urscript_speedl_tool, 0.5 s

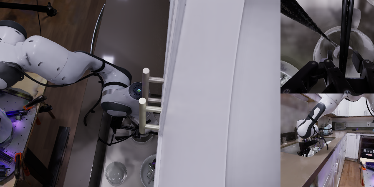R 0 1236 501, 1 100 -1, 20 1 98, 40. Camera 1135, 0 87 48, 100 0 0

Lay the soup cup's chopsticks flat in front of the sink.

speedl(in_tool([0.000, 0.001, 0.001, 0.00, 0.00, 0.00]), a=5)
rq_move(138)
